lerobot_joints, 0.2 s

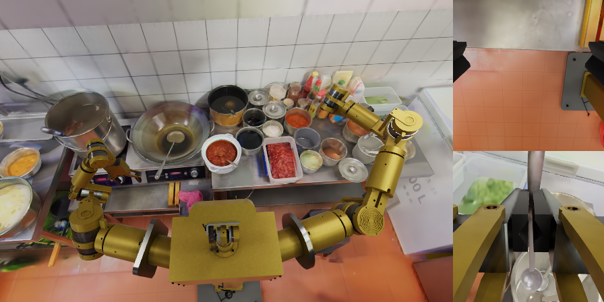R joints 23 46 -26 -68 49 115 97, 516 -789 484, 10 -88 -46, -97 -18 15, 3. L joints 33 49 -62 -113 -77 134 -70, 359 483 276, 2 -1 -100, 3 -100 1, 91. Camera -181 -10 1428, 52 -1 -85, -5 -100 -2
{"right_j1.pos": 22.9, "right_j2.pos": 46.4, "right_j3.pos": -25.6, "right_j4.pos": -68.3, "right_j5.pos": 48.6, "right_j6.pos": 115.4, "right_j7.pos": 96.6, "right_grip.pos": 3, "left_j1.pos": 33.0, "left_j2.pos": 49.2, "left_j3.pos": -62.4, "left_j4.pos": -113.4, "left_j5.pos": -76.6, "left_j6.pos": 134.4, "left_j7.pos": -69.8, "left_grip.pos": 100}

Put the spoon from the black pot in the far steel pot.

{"right_j1.pos": 22.8, "right_j2.pos": 44.4, "right_j3.pos": -27.3, "right_j4.pos": -68.9, "right_j5.pos": 47.0, "right_j6.pos": 116.2, "right_j7.pos": 97.2, "right_grip.pos": 0, "left_j1.pos": 33.0, "left_j2.pos": 49.2, "left_j3.pos": -62.4, "left_j4.pos": -113.4, "left_j5.pos": -76.6, "left_j6.pos": 134.4, "left_j7.pos": -69.8, "left_grip.pos": 100}
